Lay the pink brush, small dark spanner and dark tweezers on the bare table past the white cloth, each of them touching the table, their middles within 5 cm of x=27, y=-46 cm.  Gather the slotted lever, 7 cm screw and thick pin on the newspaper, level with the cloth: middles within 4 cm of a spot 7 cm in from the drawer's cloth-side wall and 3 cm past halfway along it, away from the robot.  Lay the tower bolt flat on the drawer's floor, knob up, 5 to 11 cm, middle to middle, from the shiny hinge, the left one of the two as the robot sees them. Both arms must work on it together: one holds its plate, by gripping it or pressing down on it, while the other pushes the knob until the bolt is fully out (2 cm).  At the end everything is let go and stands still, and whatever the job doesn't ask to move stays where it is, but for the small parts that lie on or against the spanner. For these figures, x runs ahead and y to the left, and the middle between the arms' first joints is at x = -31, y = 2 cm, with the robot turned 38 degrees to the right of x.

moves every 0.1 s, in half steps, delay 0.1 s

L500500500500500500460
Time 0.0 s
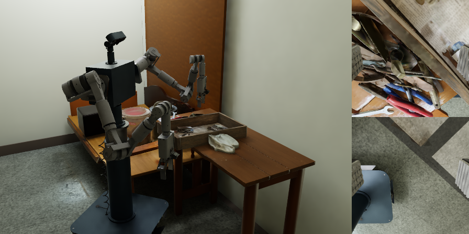C521 R485694569501600499466500406083e436664575 L540679777500600501466501406082e519658806

L499500498500500500460
L499498498500500500461e505492519
L502500499499500498481e506490521
hold
L500500500500500500505
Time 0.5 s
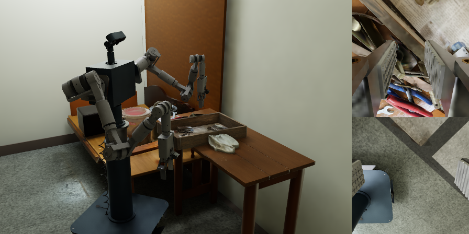C521 R485694569501600499466500406082e436664575 L540679777501600501466501406030e520657808

hold
hold
hold
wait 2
L499502492499498503500e502500499
L496510472496492506500e502498499
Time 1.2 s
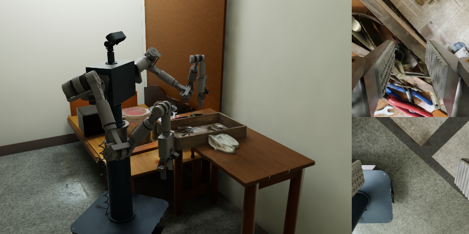C521 R485694569501600499466500406082e436664575 L540679777500600500466500406030e520657808

L492522448492486514500e500498500
L486532426489478521500e502498499
L480538409486470526500e503496501
L473542401488464532500e503496501
L469544396490456538500e504494499
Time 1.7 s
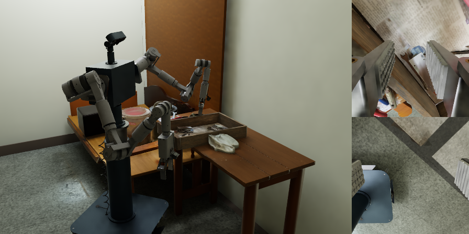C521 R485694569501600499466500406082e436664575 L534689751477596484498483402030e520657808

L470542394490450542500e503496501
L475540396492446543500e503496501
L482536404497442544500e504494499
L493532415501444542500e504494499
L504530428503450537500e504494499
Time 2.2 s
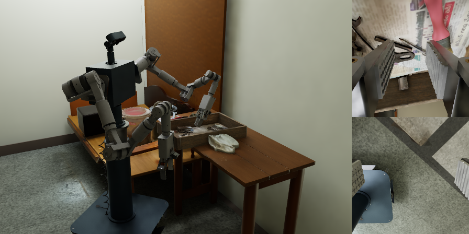C521 R485694569501600499466500406082e436664575 L530698725457581461551487415030e521656808

L511526443503456531500e504496499
L511520460502466523500e500498500
L508512480503480514500e500498500
L504504494501494504500e501498497
hold
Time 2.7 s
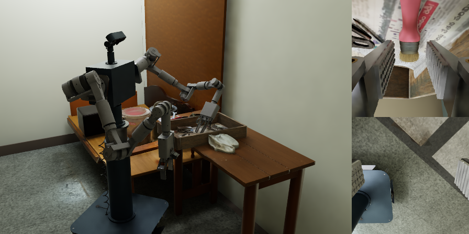C521 R485694569501600499466500406082e436664575 L532702716454574451573500431030e521655808

hold
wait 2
L499518498e498504494
L498554494500506500500e492512484
L495560498501508502500e492514479
L495528498e496508489
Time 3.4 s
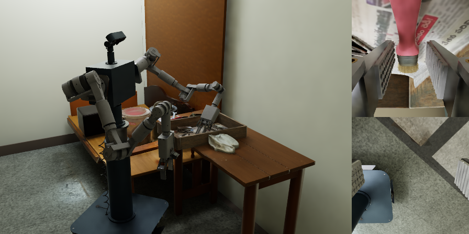C521 R485694569501600499466500406082e436664575 L531710716452574453570500429030e520656806

L499504498
hold
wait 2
L500502500500500500495
L500500500500500500495
L500500500500500500495
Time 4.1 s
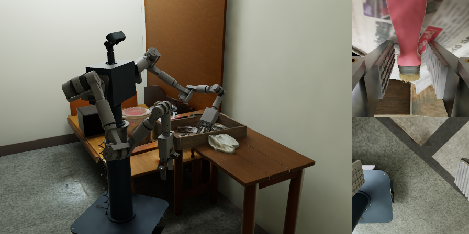C521 R485694569501600499466500406082e436664575 L532710715452574453570500429026e520657805

L500500500500500500491
L500500500500500500491
L498500501500500500491
L500500500500500500492
L500500500500500500495
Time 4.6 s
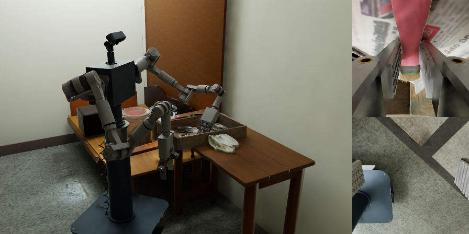C521 R485694569501600499466500406082e436664575 L532710715452574452570500429017e520657805

L500500500500500500495
L500500500500500500506
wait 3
L499490496499508492500e504496494
L498464484500532470500e520478474
L501434474500558447500e537456448
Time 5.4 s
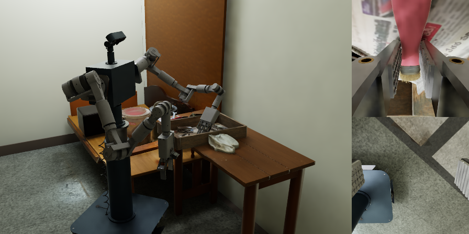C521 R485694569501600499466500406082e436664575 L531708715455579458562494422017e522653801

L511404466500576430500e546438428
L524384461502582418500e547424419
L532372461505580415500e543414418
L533374467505570420500e533418428
L526390471504552435500e523432445
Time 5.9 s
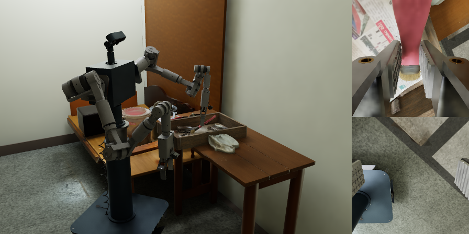C521 R485694569501600499466500406082e436664575 L537678706502598480480481404017e532638785

L514430480503530461500e511456466
L503472490500512487500e504482488
L499494498
hold
hold
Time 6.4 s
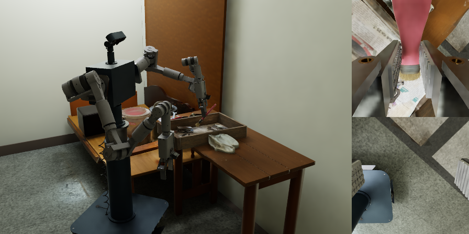C521 R485694569501600499466500406082e436664575 L539669704516597480465487407017e534630779

hold
L505502496501500497500e499498498
L520504484499502492500e501496496
L537506467498506484500e502492495
L554508455497510475500e503486490
L573506444499514468500e504482488
L589504436502520459500e502476482
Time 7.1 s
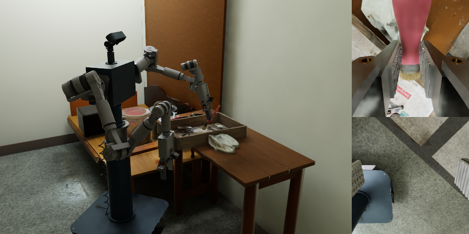C521 R485694569501600499466500406082e436664575 L554671692536590476454495412017e534627776

L603496426505526449500e504474482
L612486423509532442500e503472478
L613472418513538436500e501472478
L607462414521546429500e500470477
L595454410530552423500e500470477
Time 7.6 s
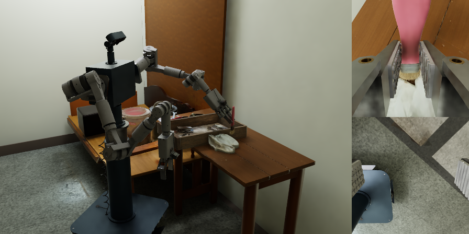C521 R485694569501600499466500406082e436664575 L584663668572560463434541437018e535619771

L575452407537556421500e500470477
L552458404543560420500e498470477
L528474409552562421500e498470477
L511494419560560421500e498472477
L498518430564558424500e496474478
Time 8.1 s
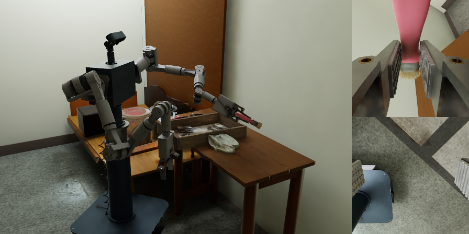C521 R485694569501600499466500406082e436664575 L593656644575527439465594499018e535612765

L492544448566554429500e497476480
L493564469568550435500e496478482
L498574490566546442500e497480486
L509576507562538448500e498484488
L516570520554530457500e498486490
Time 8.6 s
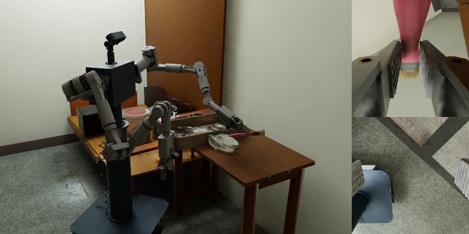C521 R485694569501600499466500406082e436664575 L592675638557534425538570560018e534607761

L516558526545524466500e499488492
L515544524532518476500e498492494
L512522515516510486500e499496496
L505508507507502495500e499498498
L500502500
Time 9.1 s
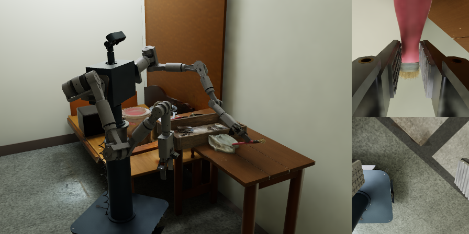C521 R485694569501600499466500406082e436664575 L595683642554541426555549568018e534605759

hold
hold
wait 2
L496506495504504499500e499502498
L482526485513512495500e494510489
L466552478525520493500e487516477
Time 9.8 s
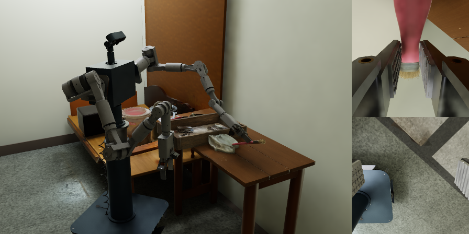C521 R485694569501600499466500406082e436664575 L593685640552543426559545567018e532606758

L466574483535524490500e482522468
L477584500542524487500e479526465
L494582517545518484500e477526466
L512568528543512482500e477524466
L517548530535508485500e480520475
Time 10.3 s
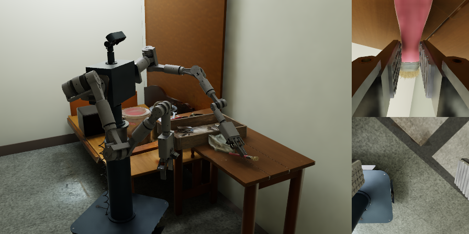C521 R485694569501600499466500406082e436664575 L589706642545565439575509565018e528611751

L514526520520502491500e488512485
L506508506507500495500e495506493
hold
hold
hold
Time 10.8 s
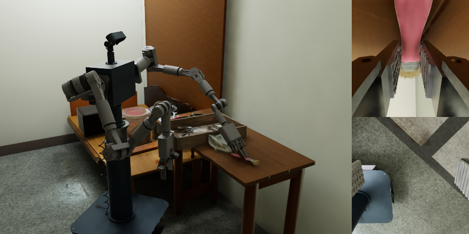C521 R485694569501600499466500406082e436664575 L591709645548568444576500565018e526613748

hold
L498500501500500500528
L500500500500500500528
L500488500500500500521
L500476500500500500505
L500470500
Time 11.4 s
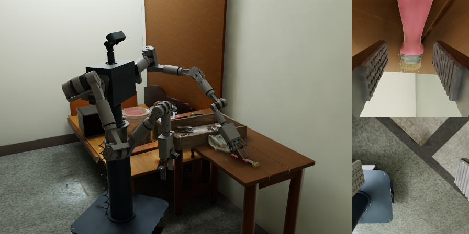C521 R485694569501600499466500406082e436664575 L590708645547568444576500565044e526611748

L502470499
L502472499
L500474500
L501486502
hold
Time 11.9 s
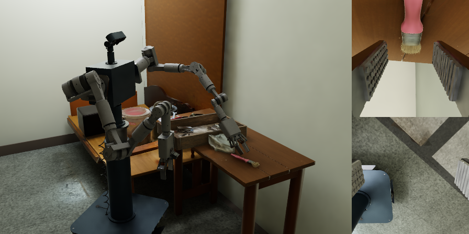C521 R485694569501600499466500406082e436664575 L591701645548568444576500565044e528604748

hold
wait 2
L493502509500496506500e505496507
L474502535502486523500e518478525
L443492561502478542500e529454549
L413470576503472550500e536434570
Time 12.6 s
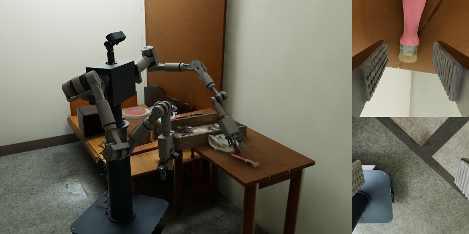C521 R485694569501600499466500406082e436664575 L584702653540577450568511572044e530598755

L394436583504470552500e535426585
L383404581503474548500e531424597
L389386581502478535500e523430598
L408386576503484525500e514442591
L433404563503488514500e507456572
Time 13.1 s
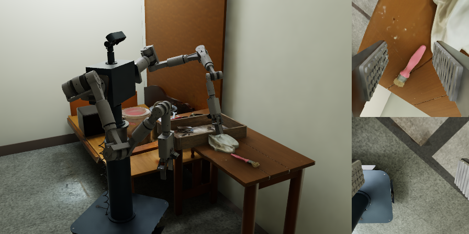C521 R485694569501600499466500406082e436664575 L554679677516591462540530587044e537582775

L465438538501492504500e503476544
L488474513e501490519
L498494501
hold
hold
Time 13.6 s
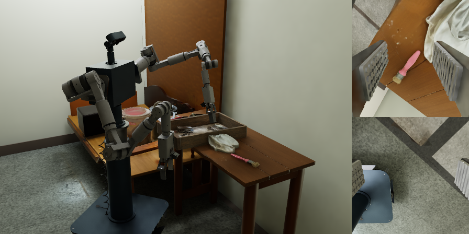C521 R485694569501600499466500406082e436664575 L550671681516591462536530588044e539579784

hold
L491508505501500504500e503508503
L466530523506496511500e506528506
L432554546511490519500e510550511
L406568568518486527500e512572517
L391572587522482530500e513590523
L385568599522478530500e508604533
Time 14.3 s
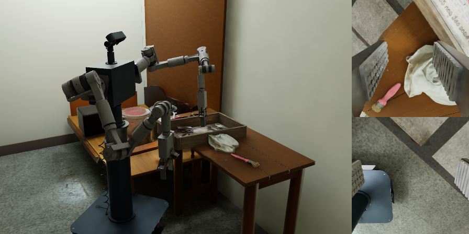C521 R485694569501600499466500406082e436664575 L531685697502597476520523595044e540593788

L388558609523474528500e502614542
L402546612523470523500e493618545
L420534612522468520500e483618553
L437526608521464516500e476612556
L452520603519462510500e469600556
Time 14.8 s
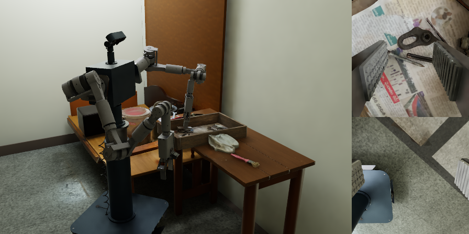C521 R485694569501600499466500406082e436664575 L507697731486599498483499599044e537623800

L465514591515464507500e467586555
L475510577513468506500e467570548
L484508557510476503500e473552536
L490504531504486501500e482530521
L496502512e493510509
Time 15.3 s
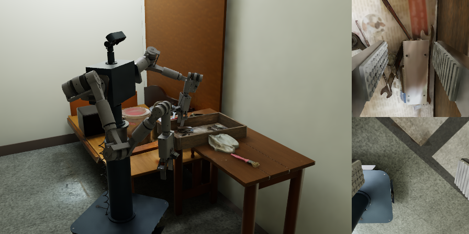C521 R485694569501600499466500406082e436664575 L502699747483598504462489592044e531638810

hold
hold
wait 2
L500516500501500504500e496508501
L499546503505498507500e489520504
L498552505506498506500e486522503
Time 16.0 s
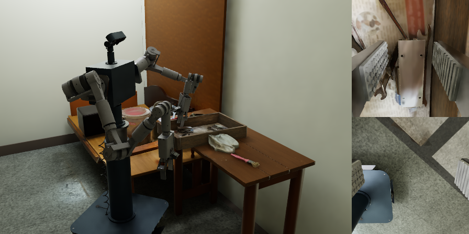C521 R485694569501600499466500406082e436664575 L502703747480598505462487591044e530640811

L498526505e494512500
L498506501
hold
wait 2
L500500500500500500493
L500500500500500500493
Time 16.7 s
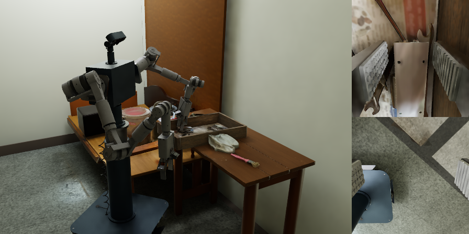C521 R485694569501600499466500406082e436664575 L502707748479597507462485591043e529642811

L500500500500500500486
L500500500500500500486
L500500500500500500486
L500500500500500500486
L500500500500500500493
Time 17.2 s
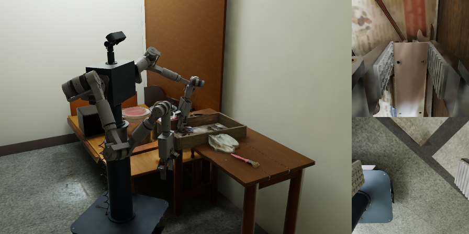C521 R485694569501600499466500406082e436664575 L502707748479597507462485591031e529641810

L502474495500500500493e508488493
L505426490500500500493e522468477
L506418487e523464475
L505460492e510482488
L503492497
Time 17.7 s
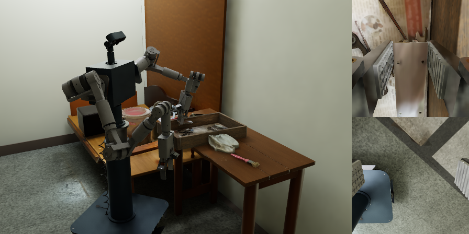C521 R485694569501600499466500406082e436664575 L502694745479598507462486591031e532637807

hold
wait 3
L501500497499500503490e499502503
L500500489496498512490e495510508
L501502480492496524490e488518515
L506502470486494533490e484526521
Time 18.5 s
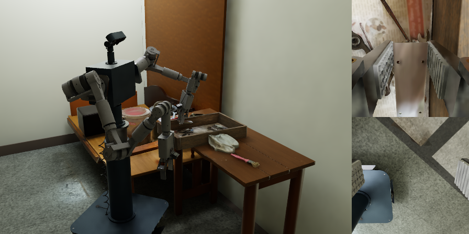C521 R485694569501600499466500406082e436664575 L503695743470595504462485591031e531639809

L515502465480490537490e480530526
L525500463472486540490e476534532
L539502467468482539490e472536534
L552506473466478536490e471534532
L561508480466474529490e470532530
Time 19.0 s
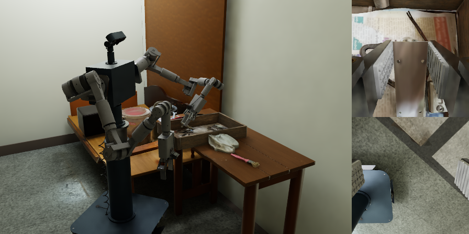C521 R485694569501600499466500406082e436664575 L511695734440576474455495589031e525647816

L564512489467474525490e472528529
L559514500471476519490e475524524
L548512504478482510490e479518518
L530512506486490503490e487510511
L500500500500500500490
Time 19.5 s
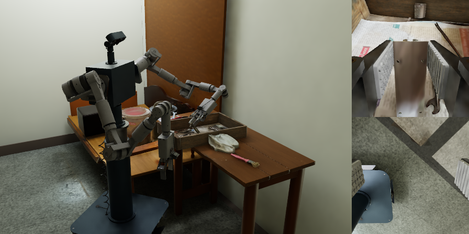C521 R485694569501600499466500406082e436664575 L523694732437556447439507579031e520652821

L500500500500500500490
L510510498
hold
L494496500
L496494499
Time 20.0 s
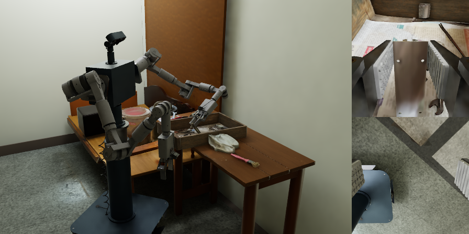C521 R485694569501600499466500406082e436664575 L523694732438557447439507579031e519653822

hold
hold
hold
R500500500500494500468 L500494500
R500500500500490500468 L500490500
R499500498500490500476 L500490500
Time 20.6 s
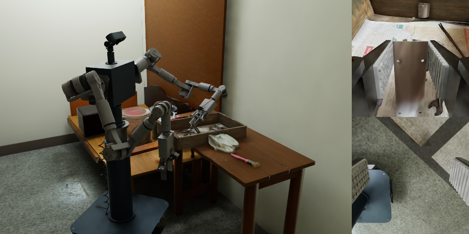C521 R485694569501600499469500405055e436664575 L522694732438558447439507579031e519653823

R500500500500490500500 L500490500
R500500500500492500507 L503490501
R500500500500494500500 L503490501
R499500498498494501500 L500492500
R499500498498494501500e495494485 L499494498
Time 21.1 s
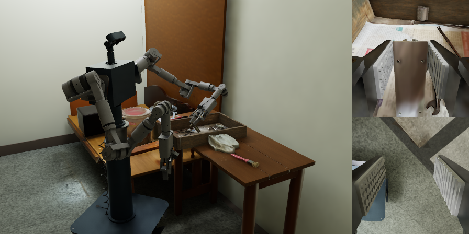C521 R485694569501600499477499403048e435664573 L522692732438558447439506579031e519652823

R500500500500494500500e494494483 L502494499
R499500498500494500500 L502494499
L500494500
R500500500500496500500 L500494500
L502494499
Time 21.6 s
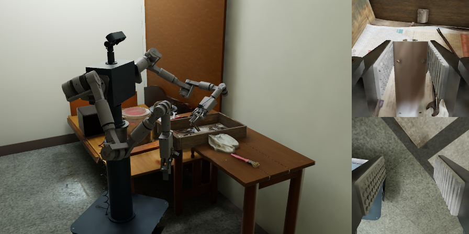C521 R485694569502600499482499402048e434663571 L522690732438558447439506579031e520651823

R499500498500496500500 L502494499
R500500500500494500500 L500494500
L500494500
R500500500500496500500 L502496499
R499500498500494500500e495494485 L502496499
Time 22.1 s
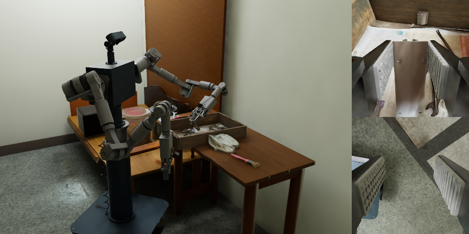C521 R485694569502600499486499401048e434663570 L522689732438558447439506579031e520651823

Re494492483 L500494500
R499500498498496501500 L500494500
R500500500498470501500 L500496500470526477490
R500500500499446503500 L500500500442554451490
R499500496499442503500 L501500497438558446490
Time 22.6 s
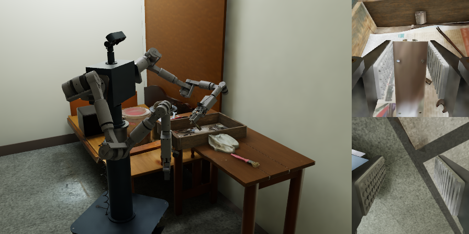C521 R485694569501600499510499400048e432660565 L522688732438558447461535585031e520651823

R499500496498442501500 L501498497438556448490
R499500496498442501500 L500498500437556449490
R499500498498442501500 L500500500437558449490
R499500496498444501500 L499500498438558448490
R499500496499442503500 L501498497438556448490
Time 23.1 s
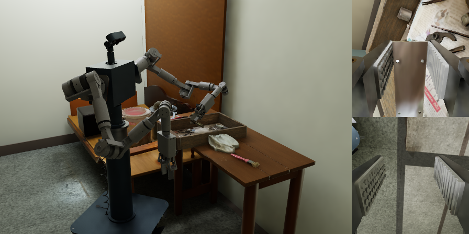C521 R486694569502600499562498422048e429656557 L522689732438558447535581547031e519654821

R499500498499442503500 L502498499437556449490
R499500498498442501500 L500498500437558449490
R499498496498442501500 L499498498438558446490
R499498496498442501500 L501498497438556446490
R499500498498442501500 L500500500437556449490
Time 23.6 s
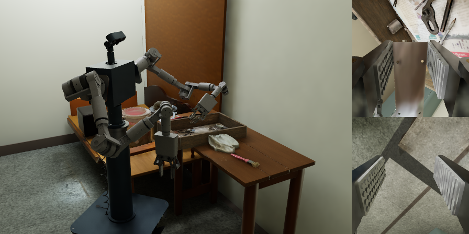C521 R485694569502600499595498470048e427650550 L522688732438558447578552466031e518655819

R497500497498444501500 L500500500437558449490
R499500496498470501500 L502498499466532472490
L501498497496504495490
hold
hold
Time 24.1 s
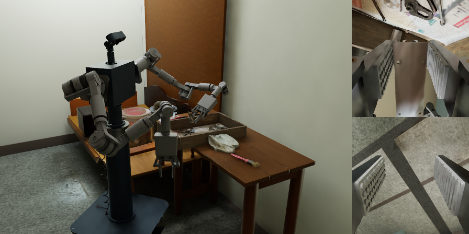C521 R485694569502600498600498495048e426647547 L522688732438558448573521435031e518656818

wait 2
R506502504500496500500e503500501
R523506517500486494500e506500506
R547510536499476485500e510504509
R567512556497464480500e516504515
R583512576496452476500e522504520
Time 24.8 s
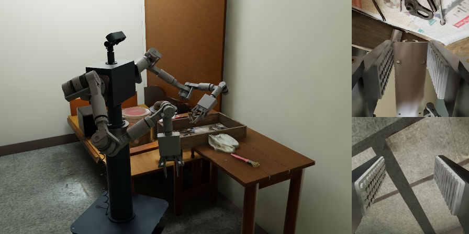C521 R495696575512599498599489513049e428647549 L522688732438558448573521435031e518656818

R591508599493444470500e526504525
R595502621493436464500e527504526
R593492645493430462500e530502530
R583482663492428460500e535500532
R566472682491424457500e533500533
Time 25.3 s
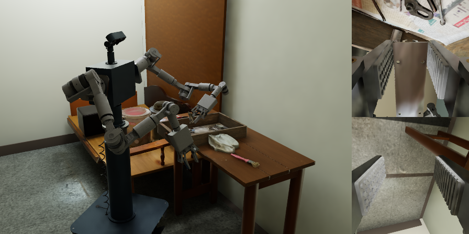C521 R521695610544589509563462568049e435648556 L522688732438558448574521435031e518656818

R546462692490422455500e533498533
R524452700492424454500e533496533
R499450696494430453500e531494531
R476448685495434457500e527494528
R458450666496440461500e525494527
